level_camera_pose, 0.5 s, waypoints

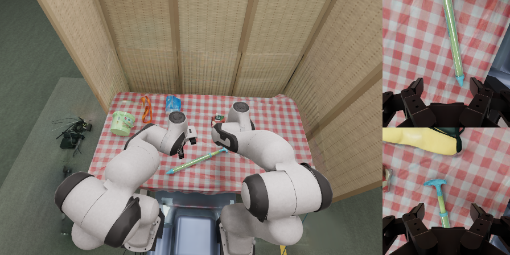R 218 1026 537, 0 100 1, 24 1 -97, 72. L -58 1014 479, -2 100 3, 23 3 -97, 73. Camera 1214, 1 85 52, 100 -1 0
R554757384500600501524501403072 L486754370498600503523503403073

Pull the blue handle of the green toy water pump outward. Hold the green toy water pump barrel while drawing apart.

R551774391500600500537500407072 L499772368500600500536500407073
